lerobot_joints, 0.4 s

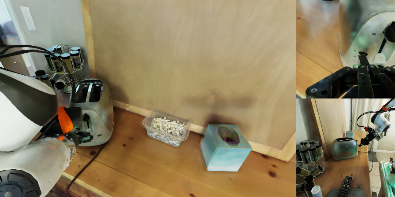R joints -29 -22 -28 -162 56 122 49, 332 -170 107, 66 49 -57, 60 -80 -1, 0. Camera 93 -550 549, 73 34 -59, 46 -89 5
{"j1.pos": -29.4, "j2.pos": -21.6, "j3.pos": -28.2, "j4.pos": -161.8, "j5.pos": 55.7, "j6.pos": 122.1, "j7.pos": 49.4, "grip.pos": 0}

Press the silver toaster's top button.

{"j1.pos": -28.8, "j2.pos": -21.1, "j3.pos": -28.2, "j4.pos": -161.6, "j5.pos": 56.4, "j6.pos": 122.4, "j7.pos": 49.1, "grip.pos": 0}
